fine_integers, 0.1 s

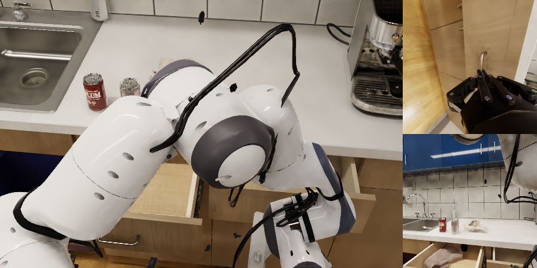R 403 -442 72, 80 -2 -60, 60 -2 80, 7. Camera -301 -270 1062, 71 6 -70, 8 -100 0
40294,-44186,7206,16876,16329,8274,750

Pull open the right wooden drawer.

33444,-43760,6810,17653,17008,7405,16
